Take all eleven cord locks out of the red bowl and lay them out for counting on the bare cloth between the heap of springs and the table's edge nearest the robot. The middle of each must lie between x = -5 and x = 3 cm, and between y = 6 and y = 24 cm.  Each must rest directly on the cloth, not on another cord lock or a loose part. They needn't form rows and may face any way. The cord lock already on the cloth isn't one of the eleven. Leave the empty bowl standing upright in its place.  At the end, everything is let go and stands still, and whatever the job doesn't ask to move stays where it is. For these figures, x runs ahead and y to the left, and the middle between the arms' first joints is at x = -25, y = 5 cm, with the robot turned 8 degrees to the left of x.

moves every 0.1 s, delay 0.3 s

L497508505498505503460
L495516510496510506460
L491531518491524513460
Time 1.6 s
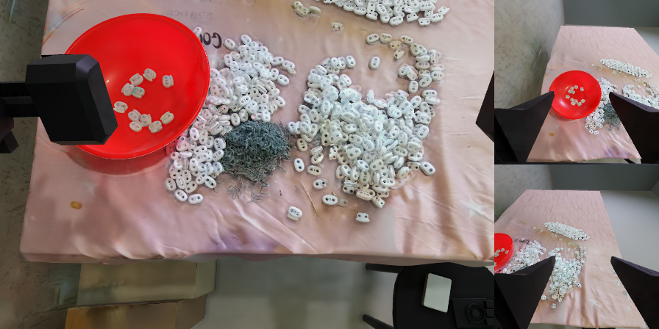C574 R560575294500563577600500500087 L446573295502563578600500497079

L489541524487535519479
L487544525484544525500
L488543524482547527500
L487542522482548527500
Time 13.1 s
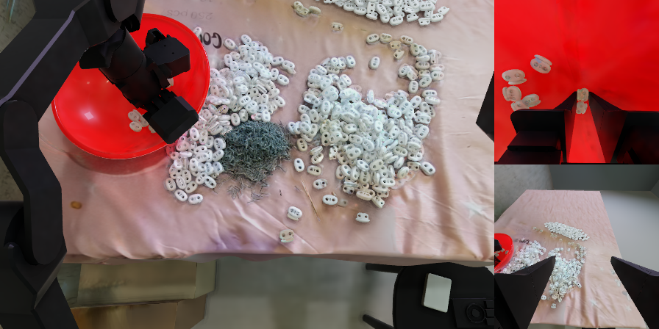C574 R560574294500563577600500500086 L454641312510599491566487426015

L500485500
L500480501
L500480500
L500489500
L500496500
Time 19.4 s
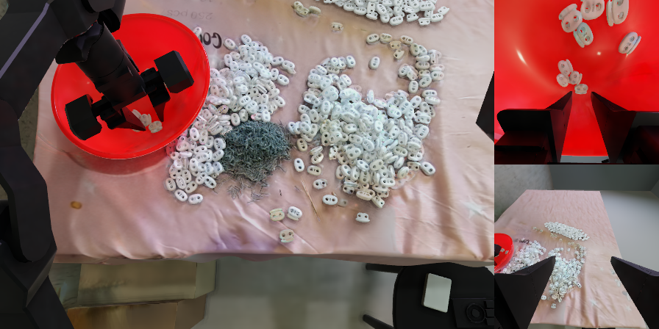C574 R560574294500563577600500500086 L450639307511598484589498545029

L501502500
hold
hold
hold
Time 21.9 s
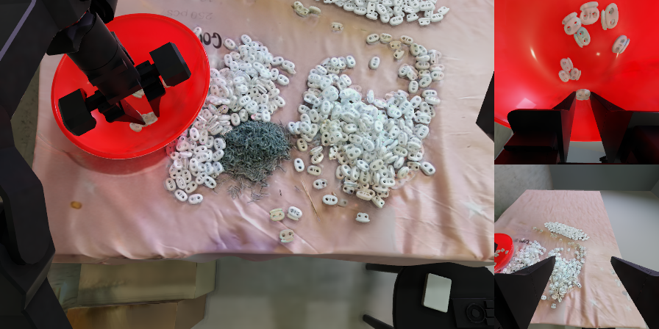C574 R560574294500563577600500500086 L451629307511598484590497544018

L540470459503548500490
L543493455504555500490
L544509455505557500490
L543521456504558500490
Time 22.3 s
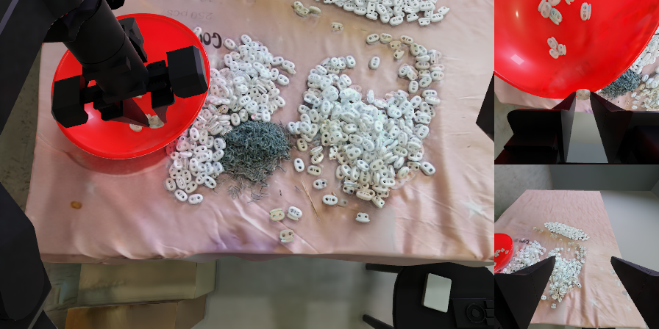C574 R560574294500563577600500500086 L462616295505599484600495501018

L543524456504558500490
L542528457504554500490
L541530458505550500490
L536531464504537500490
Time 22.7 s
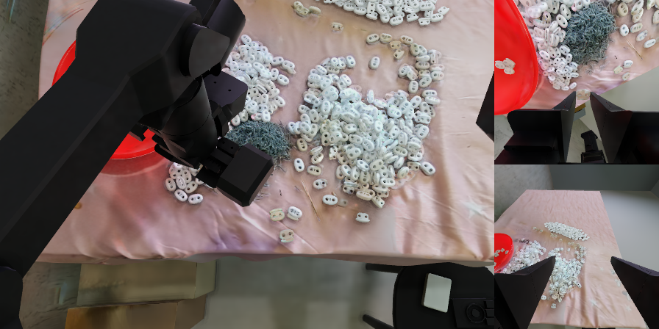C574 R560574294500563577600500500086 L480622277496599490569496428018

L529531470502526500490
L518528482501512500490
L510527490501504500490
L503520497
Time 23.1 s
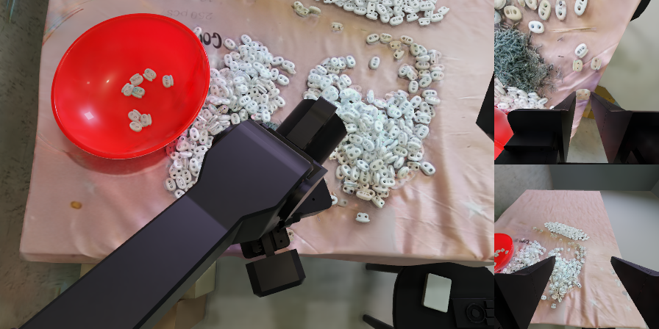C574 R560574294500563577600500500086 L495635262493600498520500402018

L500514499
L500506500
L499502499
hold
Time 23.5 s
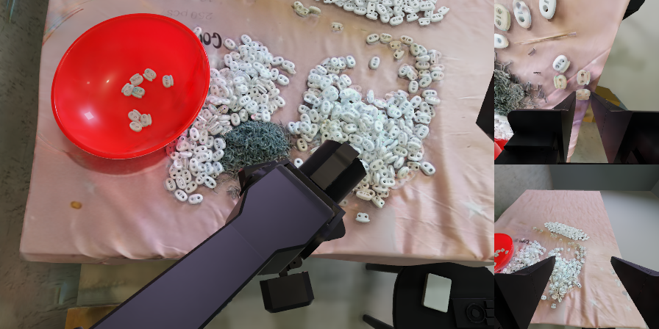C574 R560574294500563577600500500086 L497643260493600499518500402018

hold
L499500500499500501515
L500499500500500500515
L499490501500500500511
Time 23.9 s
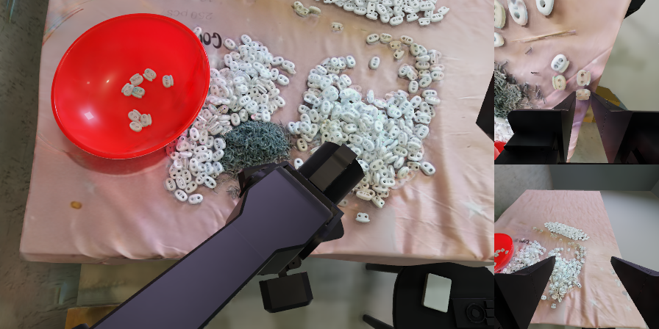C574 R560574294500563577600500500086 L497643260493600499518500402019

L499481502
L487469513500495500500
L474463521500490501500
L462462532499483501500
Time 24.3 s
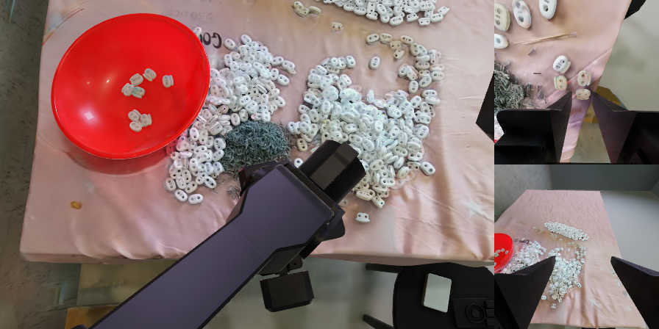C574 R560574294500563577600500500086 L496638261493600499519500402031

L456465537499480500500
L452469541499476500500
L452472541499474501500
L450476541498473501500
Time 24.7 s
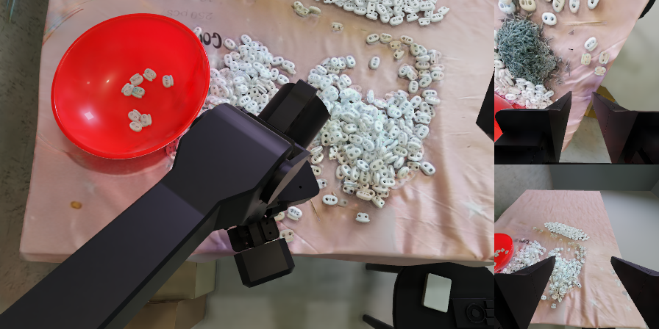C574 R560574294500563577600500500086 L483625272492600497539500408031

L449479543499472501500
L449495542499474501500
L450509542499476501500
L457525536499481500500
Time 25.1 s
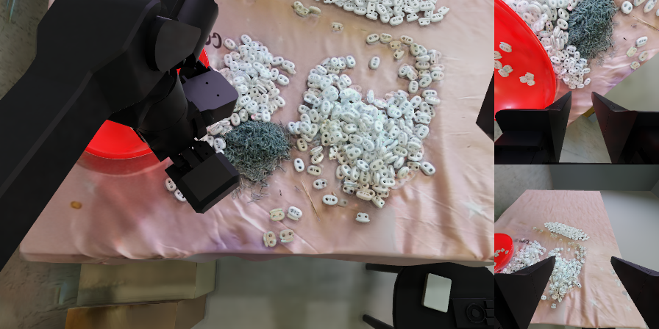C574 R560574294500563577600500500086 L460616291493599492572499431031

L464532531499486500500
L475532521499493500500
L481528517
L490520509
